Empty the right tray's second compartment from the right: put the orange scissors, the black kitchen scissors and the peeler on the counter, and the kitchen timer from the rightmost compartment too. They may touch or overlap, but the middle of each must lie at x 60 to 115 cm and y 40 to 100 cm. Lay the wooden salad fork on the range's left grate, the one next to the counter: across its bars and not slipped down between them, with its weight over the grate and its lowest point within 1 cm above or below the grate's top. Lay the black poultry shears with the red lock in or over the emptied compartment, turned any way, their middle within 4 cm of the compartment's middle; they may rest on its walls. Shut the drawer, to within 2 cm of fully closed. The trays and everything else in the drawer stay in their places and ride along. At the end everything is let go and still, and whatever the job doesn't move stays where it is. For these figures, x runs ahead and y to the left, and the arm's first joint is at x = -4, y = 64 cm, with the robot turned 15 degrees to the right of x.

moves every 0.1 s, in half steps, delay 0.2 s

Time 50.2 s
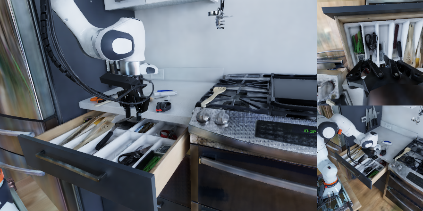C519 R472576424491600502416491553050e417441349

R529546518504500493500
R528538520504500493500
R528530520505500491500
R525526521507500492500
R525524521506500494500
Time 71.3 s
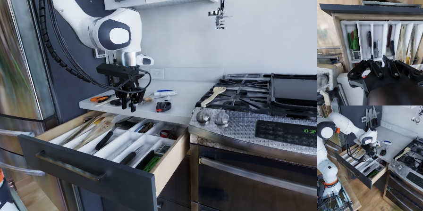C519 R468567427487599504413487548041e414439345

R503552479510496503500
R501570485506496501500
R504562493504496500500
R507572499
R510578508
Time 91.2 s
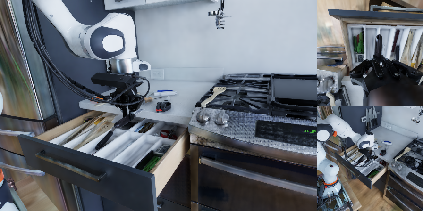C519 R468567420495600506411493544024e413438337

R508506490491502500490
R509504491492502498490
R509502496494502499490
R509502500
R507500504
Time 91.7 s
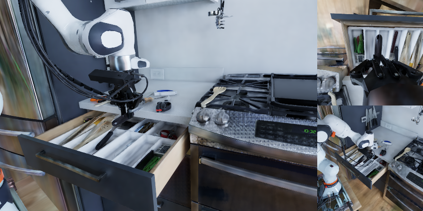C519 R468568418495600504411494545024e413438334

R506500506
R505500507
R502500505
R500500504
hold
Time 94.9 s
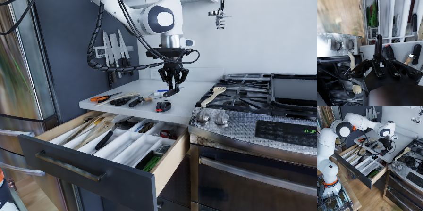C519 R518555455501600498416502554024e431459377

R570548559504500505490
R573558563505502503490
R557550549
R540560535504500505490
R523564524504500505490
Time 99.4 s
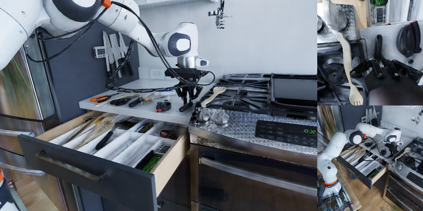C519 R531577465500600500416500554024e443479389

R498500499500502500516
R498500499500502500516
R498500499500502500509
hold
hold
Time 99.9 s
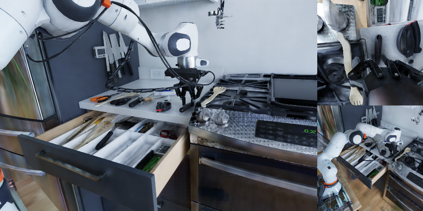C519 R531577465500600500416500554040e443479389

hold
hold
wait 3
R497472496
R497444496
R484412475
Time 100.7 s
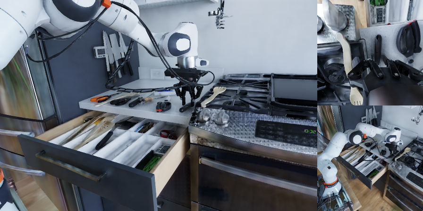C519 R531577466500600500416500555040e443478388

R468390451
R447412430497496501500
R429442413496494500500
R417472407494490499500
R431494426495490497500
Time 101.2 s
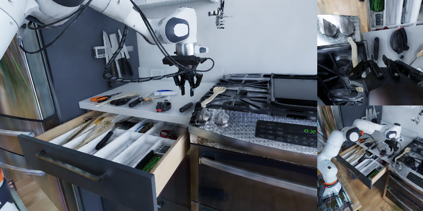C519 R526561459501600500417500555040e437467382

R432506429497490496500
R432510429498488495500
R430510423497488494500
R442504434498488495500
R441506436499488493500
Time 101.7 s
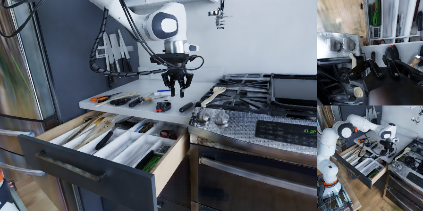C519 R515562448501600498415502552040e430456374

R441512436500488491500
R437518432499488490500
R448514444500490491500
R456532455501492494500
R467548464501494494500
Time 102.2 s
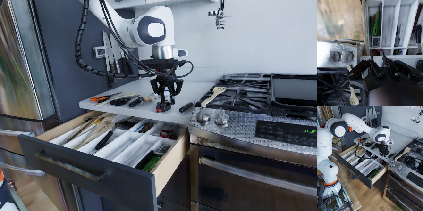C519 R504565436503600496412505548040e425449366

R473568465501496494500
R486556476501496494500
R493564487501496494500
R503570499501496494500
R510578508501496494500
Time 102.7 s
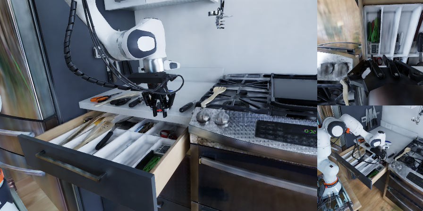C519 R497577429503600496412505547040e423447364

R511578513503496495500
R512572516502496496500
R514562517502494496500
R516550516504494497500
R516540516504494497500
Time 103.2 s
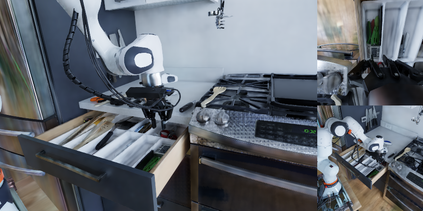C519 R496588428505600495412507548040e424450368

R517534514504494497500
R517528514504494497500
R515526515504494500500
R515526515504494500500
R515526515504492500500
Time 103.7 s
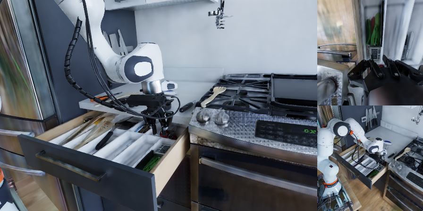C519 R496594428506600495413507548040e425452372

R517524514504492497500
R516518516504492497500
R516514516504494497500
R515510515503494499500
R515508515503494499500
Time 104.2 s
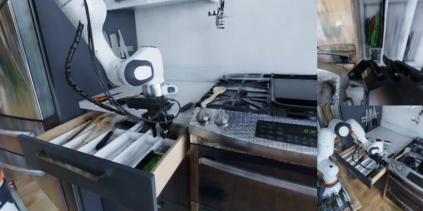C519 R496596428505600495412507547040e426454373

R514506517503494499500
R514506517503494499500
R515506515503494499500
R514506512
R511504508
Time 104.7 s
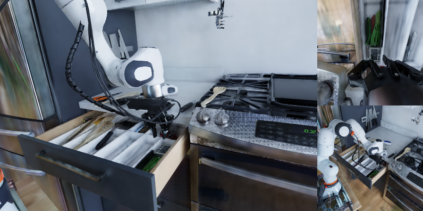C519 R497597429506600496411507546040e427454374

R506502506
R503500504
hold
hold
hold
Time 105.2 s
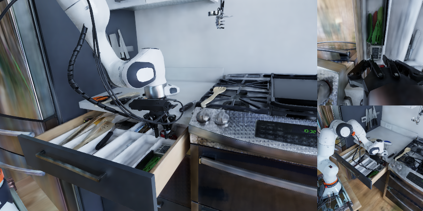C519 R499597430506600496411507545040e428455375

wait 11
R497516501499502497540
R497532505498502495540
R496550507497502494537
R496566511496502491529
R497574514495504488520
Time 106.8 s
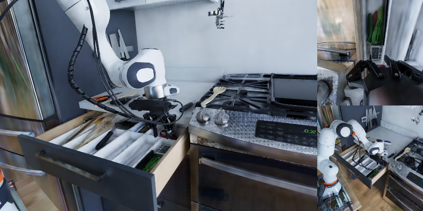C519 R498600430507600496411508544065e428457377

R499576518495504488511
R507568513496504491500
R515558510498502492500
R520548509498502495500
R520540509
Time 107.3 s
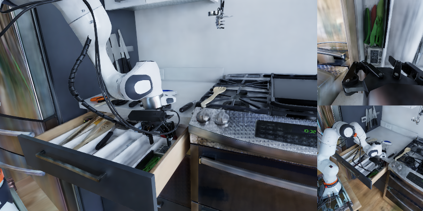C519 R497611430510599493411512544080e429462382

R518536510
R513534509
R508532511505504503500
R502530513507502508500
R502528513509502512500
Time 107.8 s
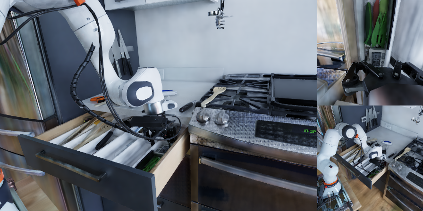C519 R498615429511599493412513545080e431465384

R504526509511500513500
R505524507508498511500
R503524506507498508500
R500522509504498505500
R496520507
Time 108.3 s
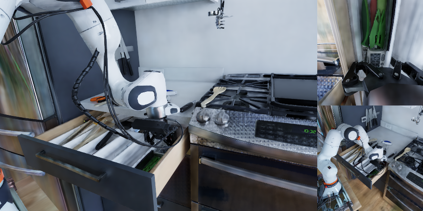C519 R497618430503600498411503546080e436466383

R482518513
R467518519
R459516521
R453514520
R445514522
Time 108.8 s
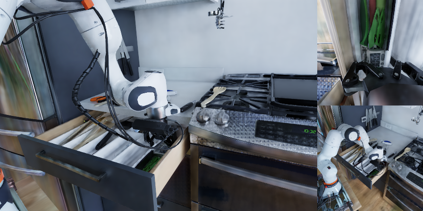C519 R497618431503600499411503546080e437466382

R439512524
R435510524
R429508525
R424506527
R418504528
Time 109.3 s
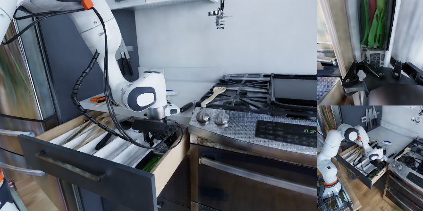C519 R497618431504600499411504546080e436466383

R416504529
R416504529
R417504527499500506500
R417504527499500506500
R417504527499500506500
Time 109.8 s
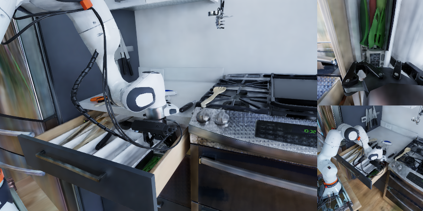C519 R497618431505600499411505546081e436466383

R417504527499500506500
R417504527499500506500
R417504527499500506500
R417504527499500506500
R417496527498500508500
R416486525500500509500
R414482524500500509500
R414478524500500509500
R413476521498500508500
R413476521498500508500
R414478519497500510500
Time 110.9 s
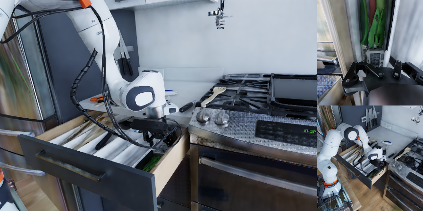C519 R497616431505600500411505546080e435465382

R416480520497500510500
R417480519497500510500
R420480518494500511500
R421480516494500511500
R422480514494500511500
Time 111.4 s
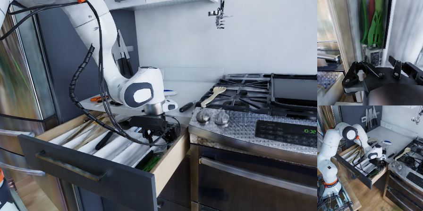C519 R496612432505600502411504546080e434462380

R424484513495500509500
R427486513493500508500
R430490512493500508500
R433492509493500508500
R434496508493500508500
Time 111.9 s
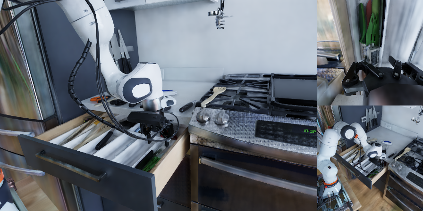C519 R493608433504600502411503546080e432460378

R438500505494502506500
R452496501494502503500
R463492496495502502500
R470488497
R471486495
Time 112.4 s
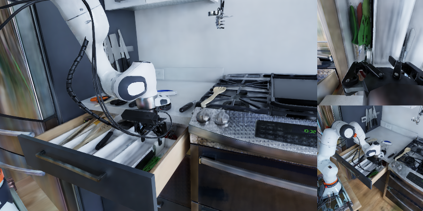C519 R486608436502600501411501545080e429459378

R472486496
R468486496
R466484500
R465482501
R465480501
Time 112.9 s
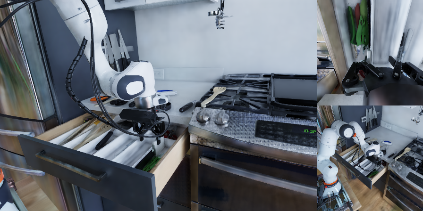C519 R485608436502600501411502545080e429458378

R465480501
R467480502
R468480501
R471482498
R473482495
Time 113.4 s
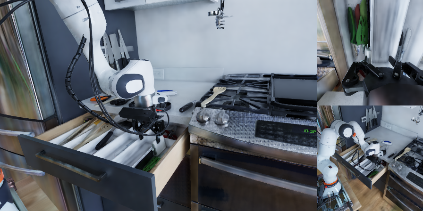C519 R485606436503600501411502545080e428457378

R479476493495502502500
R481470492495502502500
R487462491495502502500
R494456490
R500458488496502503500
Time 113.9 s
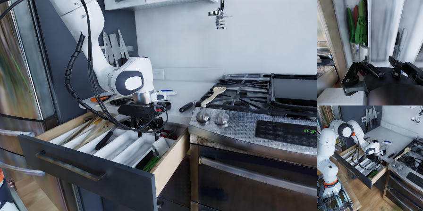C519 R483602438501600502411501545080e427455376

R504462489
R516474484
R528486481
R539502478
R545510479
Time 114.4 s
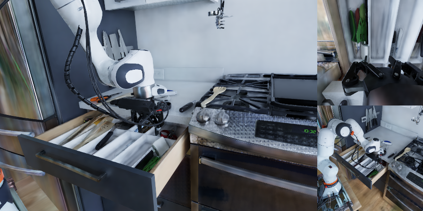C519 R486598437501600502411500546080e427454373

R542516482495498502500
R534524489495498502500
R526530494494498503500
R519532499
R517530502
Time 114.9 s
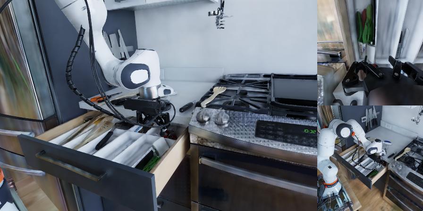C519 R492599434501600501412500547080e429455373

R511530504
R507528504
R504528505
R503524506
R505518507
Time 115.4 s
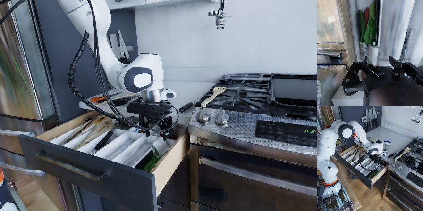C519 R493602433500600500411500546080e430457375

R505514507
R507510508
R505510507
R505510507
R503508504
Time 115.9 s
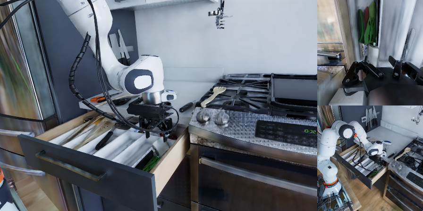C519 R493604433500600500411500546080e431458376

R501506503
hold
hold
R498496499
R499496497
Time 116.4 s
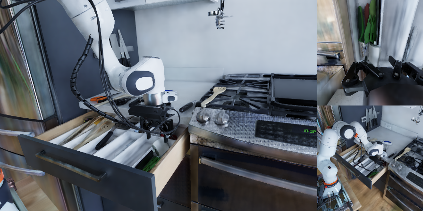C519 R493605434500600499411500546080e432459377

R497496496
R497496496
R497496496
R496496498
R498496499
R498496499
R498496499
R498496499
R498496499
R498496499
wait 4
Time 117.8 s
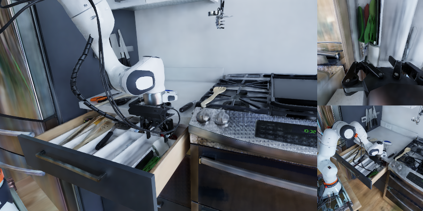C519 R493605434500600500411500546080e432459377

hold
R499502497500500500460
R499502497500500500460
R499502497500500500460
R499502497500500500460
R499500497501500498460
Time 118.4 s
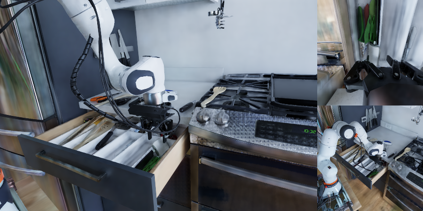C519 R493605434499600499411500546054e432459377

R501500498501500498460
R500500500501500498460
R502498501501500498469
R502498501501500498478
R498500504501500498481
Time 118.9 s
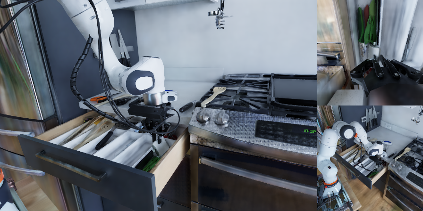C519 R494605434499600499411500546018e432458377

R498502504501500498482
R498502504501500498482
R498502504
hold
hold
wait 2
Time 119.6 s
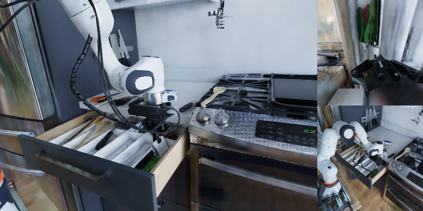C519 R493604434500600500411500546017e432458376

hold
R497476496
R496450491
R493418487
R493392483
R494362478
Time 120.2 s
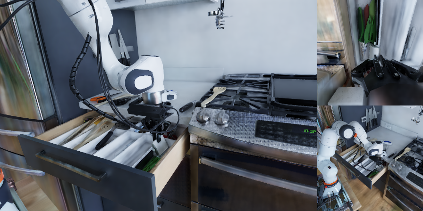C519 R493602434501600501411500546017e430456374

R494340474
R493330471
R491326470
R491338470496502503490
R493350471495502502490
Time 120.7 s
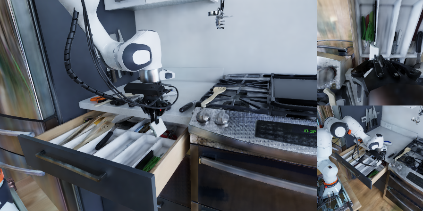C519 R492573434501600502411500545016e423446360

R498398474495504502490
R503440479493504501490
R509474484493504501490
R510492485491504500490
R512496486491504500490
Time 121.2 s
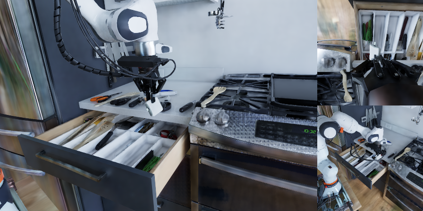C519 R490558432500600504410498545016e418441349

R512496486491504500490
R512494491493502501490
R513494498
R510494503
R508498507
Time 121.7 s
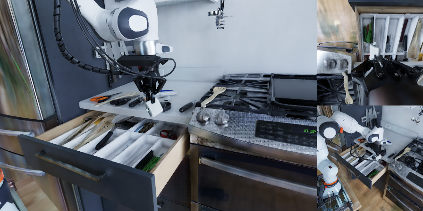C519 R491558430499600500411499546016e418441349

R503502506
R503504504
hold
hold
hold
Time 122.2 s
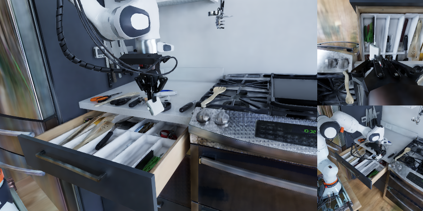C519 R492558431500600499411500546016e419441351

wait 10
R511496526499496493490
R524496552498492487490
R527498560497490485490
R535504578494490481490
R542512589493488480490
R543514587493490480490
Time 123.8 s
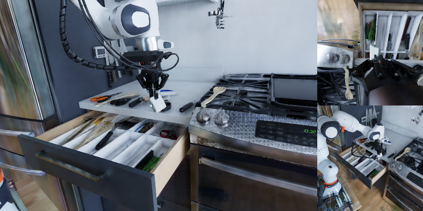C519 R495555437506600498409506541016e420443355

R549516595493488480490
R551516598494488478490
R549514590494490481490
R549514595494488478490
R549514598494488478490
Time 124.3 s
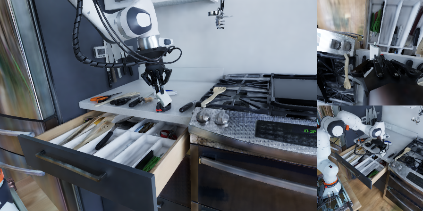C519 R502555451517598496407518533016e422448365

R543514592494488481490
R544514595493488480490
R547514598493488480490
R542514589493490480490
R543516592493490480490
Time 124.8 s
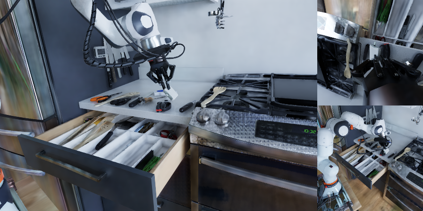C519 R509554465529595495408530525016e424455375

R546516596491488479490
R542514587492490482490
R544518590491488479490
R547522594490486476490
R543524585489488478490
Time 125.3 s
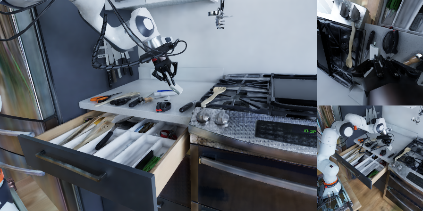C519 R515554478539592495410540518016e426463384

R539542578492490482490
R536554572493494487490
R530550553496496491490
R525556538497496494490
R518558526
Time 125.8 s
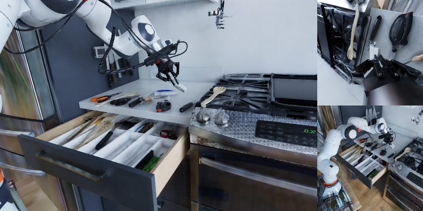C519 R521559491548587494413549512016e429474393

R515558519
R512550516
R512546516
R512542516
R510540515
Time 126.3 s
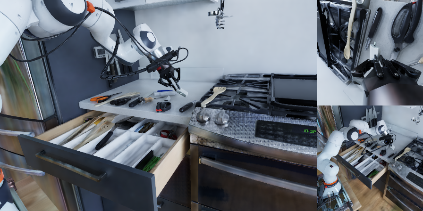C519 R522566492549587492414549510016e430480396

R510534515
R510536515
R509536516
R509540516
R509538516
